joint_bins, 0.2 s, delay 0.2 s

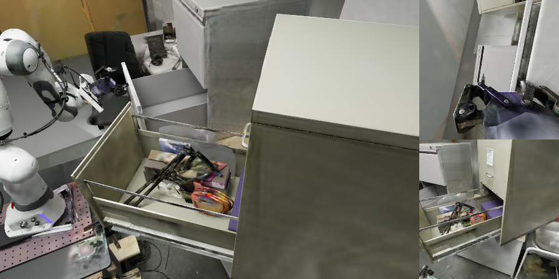R joints 40 18 23 -138 -114 65 61, 464 315 375, 86 -28 42, 40 -14 -91, 88. Camera 391 -798 1022, 28 64 -71, 91 -41 -1

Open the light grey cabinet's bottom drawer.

129 128 129 127 130 126 129 254
